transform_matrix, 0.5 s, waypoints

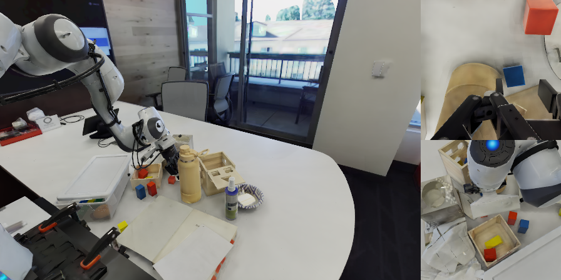R 634 -11 71, 10 -36 -93, 96 29 -1, 48. Camera 16 -546 658, 77 46 -45, 50 -86 -2
matrix: -0.270 0.957 0.105 0.634 0.886 0.290 -0.363 -0.011 -0.378 -0.005 -0.926 0.071; gripper: 0.048

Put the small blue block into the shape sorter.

matrix: -0.276 0.955 0.113 0.639 0.882 0.298 -0.365 -0.017 -0.382 -0.001 -0.924 0.034
